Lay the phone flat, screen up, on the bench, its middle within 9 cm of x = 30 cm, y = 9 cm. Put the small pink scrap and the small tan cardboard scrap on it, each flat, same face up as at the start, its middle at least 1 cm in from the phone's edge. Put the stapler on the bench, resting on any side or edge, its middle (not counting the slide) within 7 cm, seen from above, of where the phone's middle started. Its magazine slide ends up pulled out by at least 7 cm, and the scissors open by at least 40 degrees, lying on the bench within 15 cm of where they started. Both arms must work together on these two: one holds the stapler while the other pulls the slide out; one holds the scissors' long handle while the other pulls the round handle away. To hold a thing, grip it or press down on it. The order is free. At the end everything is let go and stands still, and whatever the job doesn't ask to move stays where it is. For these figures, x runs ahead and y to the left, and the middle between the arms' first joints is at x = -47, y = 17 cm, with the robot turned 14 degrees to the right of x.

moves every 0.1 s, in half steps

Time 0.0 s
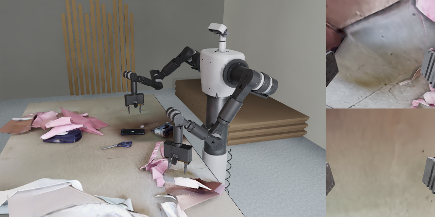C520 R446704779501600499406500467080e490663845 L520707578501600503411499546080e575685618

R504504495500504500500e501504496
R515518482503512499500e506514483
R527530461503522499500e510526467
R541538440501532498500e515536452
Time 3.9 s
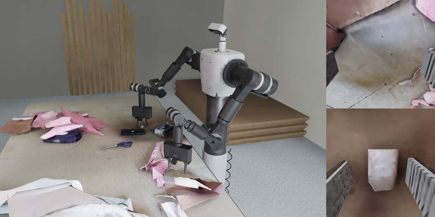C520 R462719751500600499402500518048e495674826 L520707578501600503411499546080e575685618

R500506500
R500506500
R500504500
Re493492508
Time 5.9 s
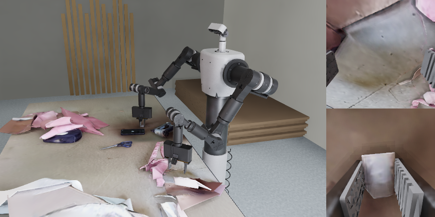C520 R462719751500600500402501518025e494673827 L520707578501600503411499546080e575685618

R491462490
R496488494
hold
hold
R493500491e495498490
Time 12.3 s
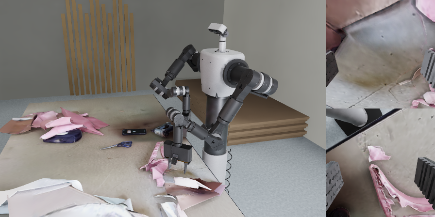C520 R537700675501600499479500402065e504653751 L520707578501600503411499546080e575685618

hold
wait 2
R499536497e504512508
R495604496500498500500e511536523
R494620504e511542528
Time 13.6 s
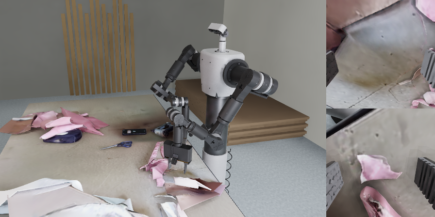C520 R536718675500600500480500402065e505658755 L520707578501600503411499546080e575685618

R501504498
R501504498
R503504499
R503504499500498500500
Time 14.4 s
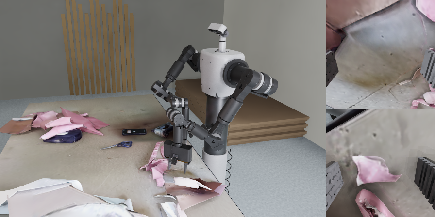C520 R536719675500600500482500402065e506658755 L520707578501600503411499546080e575685618

R500506500
R500506500
R500506500
R500506500
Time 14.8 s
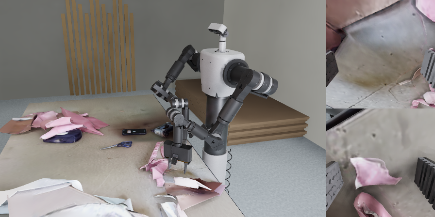C520 R536720674500600500482500402065e506659755 L520707578501600503411499546080e575685618

R500504500
R500504500
R500506500
R499506502
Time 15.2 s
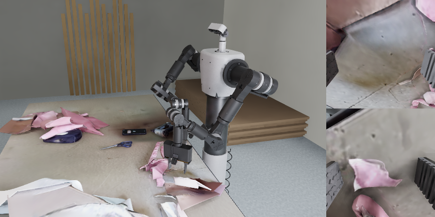C520 R536721674500600500483500402065e506659755 L520707578501600503411499546080e575685618

R500500500
R500500500
R499500502
R499498502
hold
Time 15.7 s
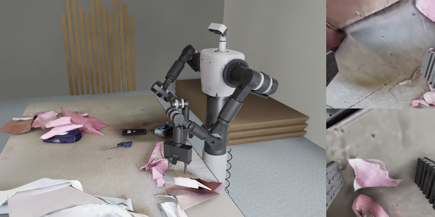C520 R536721674500600499482499402066e506659755 L520707578501600503411499546080e575685618

R498500499500500500460
R498500499500500500460
R500500500500500500460
R500500500500500500460
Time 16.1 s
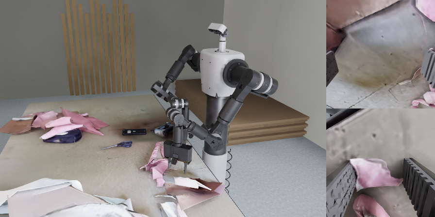C520 R536721674500600500482500402042e506659755 L520707578501600503411499546080e575685618

R500500500500500500460
R500500500500500500460
R504454499
R507410498
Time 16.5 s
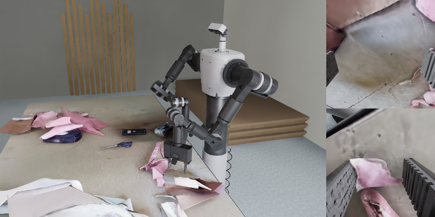C520 R536715675500600501482501402042e505657755 L520707578501600503411499546080e575685618

R482406504
R457420518
R448428526
R451428525
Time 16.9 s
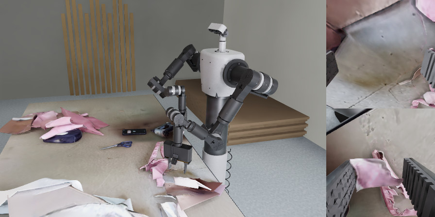C520 R530698679501600500482500402042e499651755 L520707578501600503411499546080e575685618

R470458512
R489488502
hold
hold
R482504504500508500490e496506511
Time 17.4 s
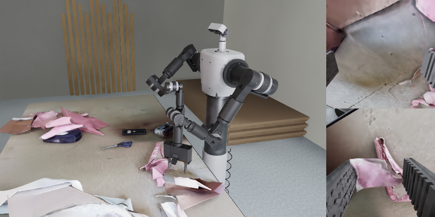C520 R526695680500600500481500402042e495650758 L520707578501600503411499546080e575685618

R434518518499530496490e483522541
R374538541496558492490e470542583
R321558575498580493490e464556617
R290570615502592494490e466558639
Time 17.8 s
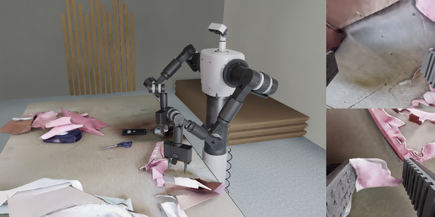C520 R498703690503600497440499420042e490657774 L520707578501600503411499546080e575685618

R284572649505594498490e474552648
R301566666506586502490e482540642
R341552655507568505490e491528618
R403532607506542502490e496516575
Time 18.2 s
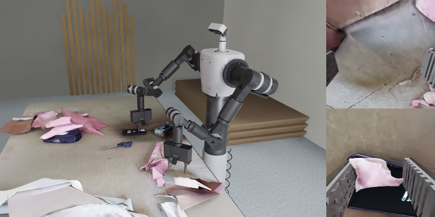C520 R461714720500600499407500464042e487665798 L520707578501600503411499546080e575685618

R464512546502516501490e499506532
R494502511
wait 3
R500502500
R500504500
R500506500
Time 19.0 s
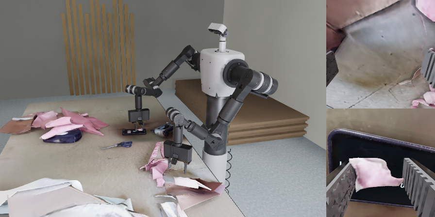C520 R458715723500600499405500468042e487666801 L520707578501600503411499546080e575685618

R500506500
R500506500
R500506500
R502506501
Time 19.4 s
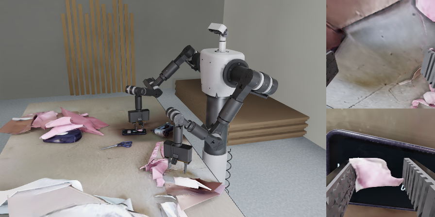C520 R458716723500600499405500468042e487666801 L520707578501600503411499546080e575685618

R500504500
R500504500
R500506500
R500506500
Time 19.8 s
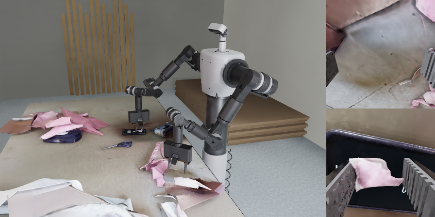C520 R458717723500600499405500468042e487666801 L520707578501600503411499546080e575685618

R500506500
R500506500
R500504500
R500504500
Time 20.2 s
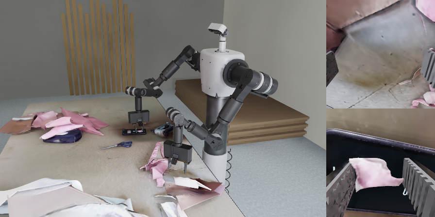C520 R458718723500600499405500468042e488667802 L520707578501600503411499546080e575685618

R500506500
R502506501
R500500500
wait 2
R502498501
R502496501
hold
R500500500500500500518
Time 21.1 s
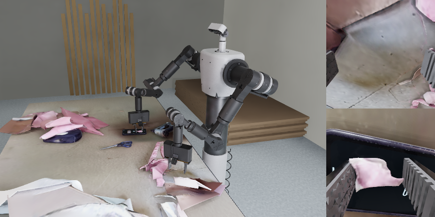C520 R458718723500600499405500468044e488667802 L520707578501600503411499546080e575685618

R500500500500500500518
R499500502500500500513
hold
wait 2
R498476493
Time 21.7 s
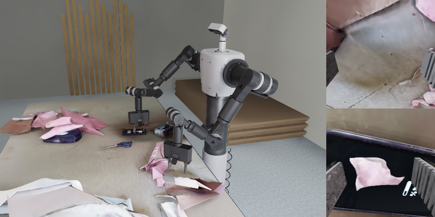C520 R459718723500600499405500468059e487666801 L520707578501600503411499546080e575685618

R497452486
R496464488
R496488494
hold
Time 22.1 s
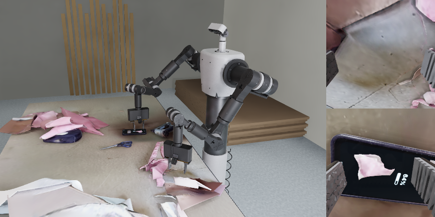C520 R458712722500600499405500468059e486664799 L520707578501600503411499546080e575685618

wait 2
R499504480493498495500e502502494
R490512433475494487500e506502479
R482516381455492477500e510504461
R473512352442494472500e515504448
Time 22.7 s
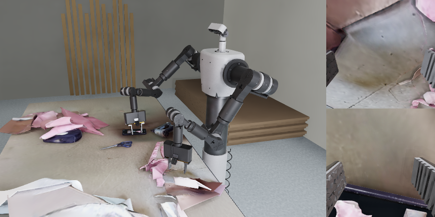C520 R455714704512596475408502462059e487665794 L520707578501600503411499546080e575685618

R465504351439502476500e515504446
R464498378447508483500e515502454
R474498427467508490500e510502472
R491500473489504496500e505500487
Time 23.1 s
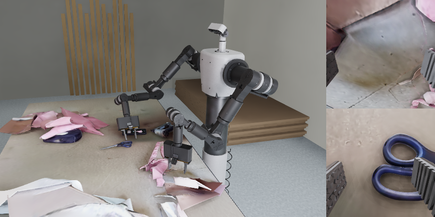C520 R448714683520582446406499465059e489665787 L520707578501600503411499546080e575685618

R500500494
hold
hold
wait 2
R499502502500500500471 L500500500500500500460
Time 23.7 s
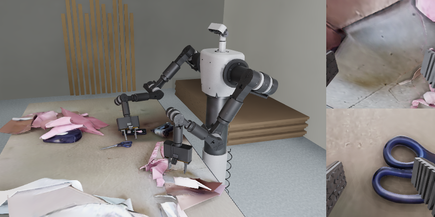C520 R448714682520582446406500465051e490665786 L520707578501600503411499546072e575685617

R499504502500500500471 L500500500500500500460
R501504503500500500487 L500500500500500500476
R501504503 L500500500500500500494e509504480
R501506503 Le511506476
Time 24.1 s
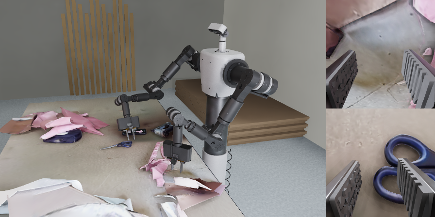C520 R449715682520582446406500465032e490665786 L519707578500600503411499546042e575685616

R499506502 L502500494
R499504502
R501504503
R499506502
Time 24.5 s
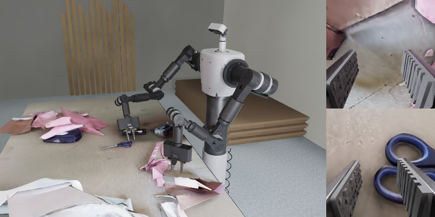C520 R449715682520582446406500465031e490666787 L520707578500600503411499546041e576685615

R499506502 Le512506479
R500506500 Le513506477
R500506500 L503500497
R500504500
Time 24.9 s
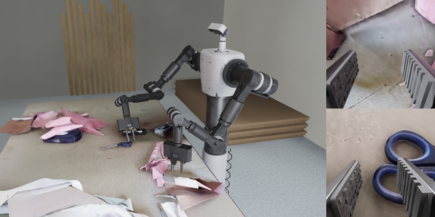C520 R448716683520582446406500465031e490666787 L520707578500600503411499546041e577686612

R499504502
R501506503
R502506501 Le509504482
R500506500 Le509504482
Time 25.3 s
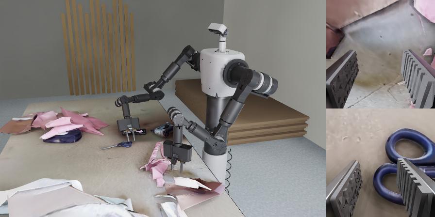C520 R449717683520582446406500465031e491666787 L519707578500600503411499546041e578686611

R500504500
R500506500
R500506500
R500504500
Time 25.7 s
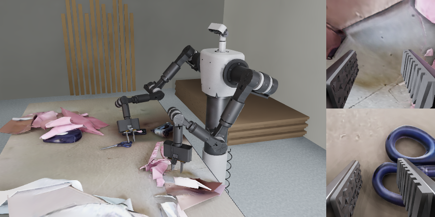C520 R449718683520582446406500465031e491666787 L520707578500600503411499546041e578686610

R500504500
R499506502
R499506502 Le507502486
R500500500
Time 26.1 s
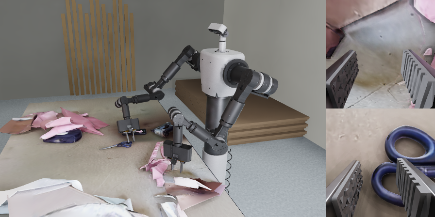C520 R448718682520581445407499465030e491666787 L519707578500600503411499546041e579686609

L500500500
L499500504
hold
hold
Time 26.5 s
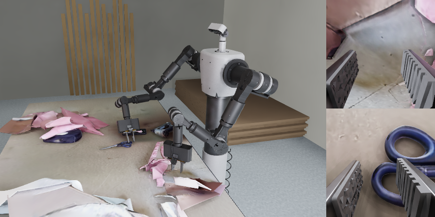C520 R448718682520581445406499465030e491666786 L520707578500600503411499546041e579686609

R500502500500500500470
R500502500500500500470
R499502502500500500484
R500502500500500500484
R500502500500500500484
R500480500
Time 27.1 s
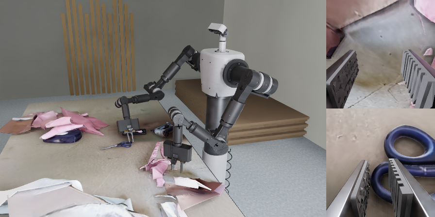C520 R448718682520581445406499465017e491666787 L519707578500600503411499546041e579686609

R500460500
R498472499
R497490501
hold
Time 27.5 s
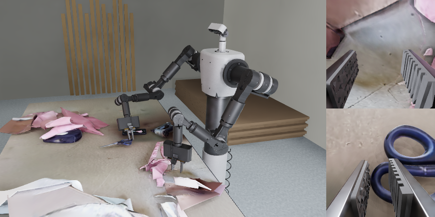C520 R449714682520582446406499465017e490666787 L519707578500600503411499546041e579686609

hold
R522502504500492500490e498502510
R567506516500476500490e497506531
R575508521500474500490e497508537
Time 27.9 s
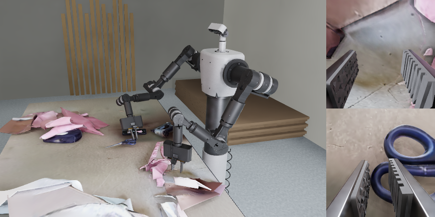C520 R457714684526581448410500456017e490666790 L519707578500600503411499546041e579686609

R537508516502486501490e499504521
R508504507
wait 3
R498502499
R500504500
R500504500
R500506500
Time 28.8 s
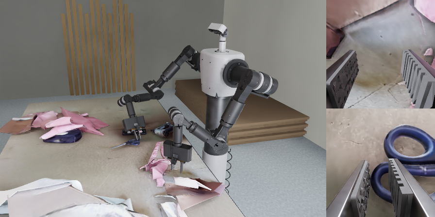C520 R460715685528582449412500452017e490667792 L519707578500600503411499546041e579686609

R500506500
R500506500
R500504500
R500504500
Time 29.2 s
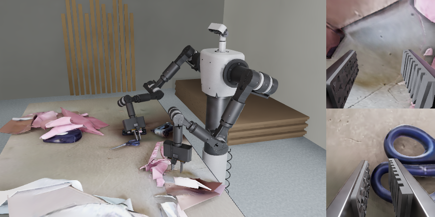C520 R460716685528582449412500452017e490667792 L519707578500600503411499546041e579686609

R500506500
R500506500
R500506500
R500506500
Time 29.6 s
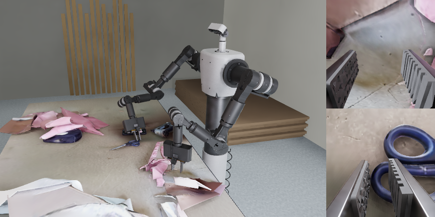C520 R460717686528582449412500452017e490667792 L519707578500600503411499546041e579686609

R500506500
R500506500
R500504500
R498504499
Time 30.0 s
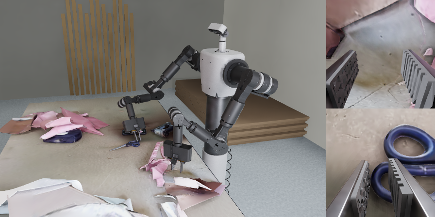C520 R460718686528582449412500452017e490667792 L519707578500600503411499546041e579686609

R500506500
R500506500
R500500500
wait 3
L489470519
L476440536
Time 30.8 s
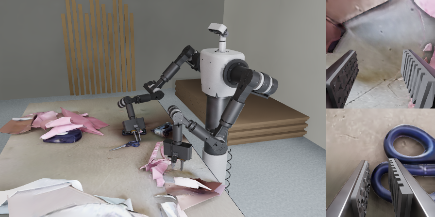C520 R460718685528582449412499452017e490667792 L519703581502600503411500546041e577685609

L468426542
L468424542
L480454527
L490486509
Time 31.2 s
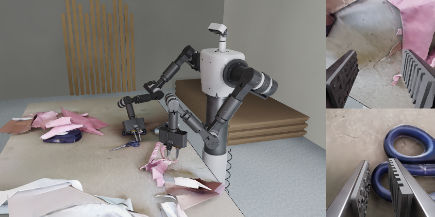C520 R460718685528582449412500452017e490667792 L514691587500600503412499547041e568679612

Le503500492
hold
hold
hold
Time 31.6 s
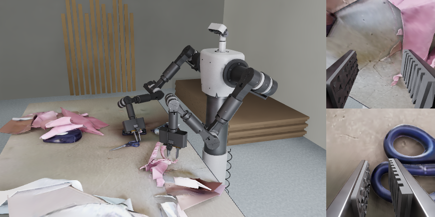C520 R460718685528582449412500452017e490667792 L514692587500600503411499546041e568679612

L495500502502502501500e498500499
L482502508501512504500e498498499
L464504517500524506500e496498499
L447508528501536509500e492494497
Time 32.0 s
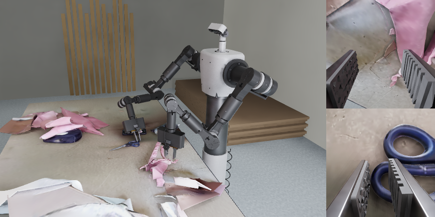C520 R460718685528582449412500452017e490667792 L509693590498600504418496557041e568679612

L432510539502546513500e491494497
L424510551501554515500e491492497
L417512564501562515500e486490497
L412516577502568518500e486488497
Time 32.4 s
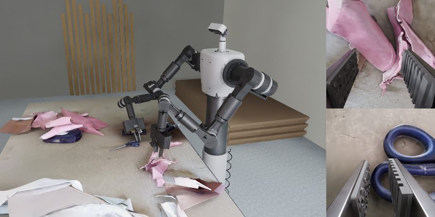C520 R460718685528582449412500452017e490667792 L492695602488599508451487586041e565677611

L411518591501570520500e486488497
L416518601501572520500e484488496
L424520611503574520500e484486498
L430522617504574523500e485488499
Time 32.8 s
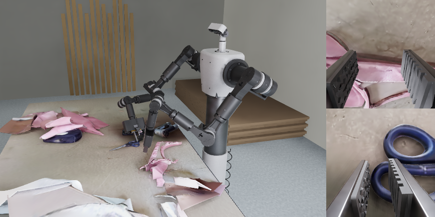C520 R460718685528582449412500452017e490667792 L474699624479596520507481598041e562675611

L441524621504572523500e485488499
L452526621504568523500e485488499
L459526617504564523500e485488499
L468526612504558523500e485486499
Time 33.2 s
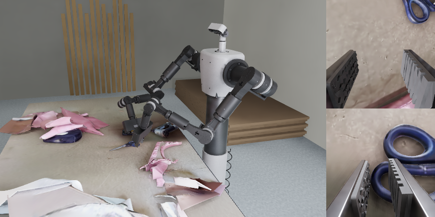C520 R460718685528582449412500452017e490667792 L463704650476590535558484580041e559672611

L477526604504554523500e485488499
L484526592503548520500e487488500
L488526581504542518500e487488500
L492522569505536517500e489490500
